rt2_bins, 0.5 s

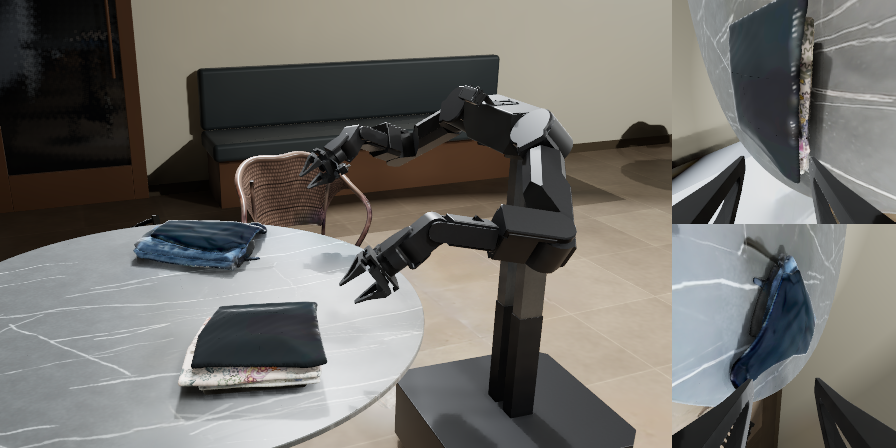R 594 -311 201, 83 17 -53, 52 11 85, 47. L 692 399 160, 76 -21 -62, -59 18 -78, 51. Base. Camera 1163 1753 837, -29 -89 -34, -95 31 0

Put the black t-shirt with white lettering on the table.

0 128 128 128 128 128 128 137 171 130 87 132 150 148 127 128 128 128
